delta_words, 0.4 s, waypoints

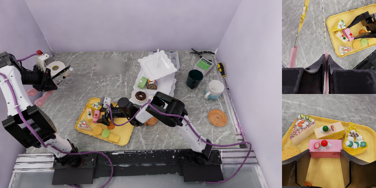R -216 906 417, -98 19 6, 6 -1 100, 61. L -382 684 460, 50 72 48, 80 -17 -58, 5. Camera 941, 1 85 53, 100 -2 0

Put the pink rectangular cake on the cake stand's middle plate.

R right 22 up 44 near 5 tipaway 0 close 40 L left 1 tipaway 0 close 5
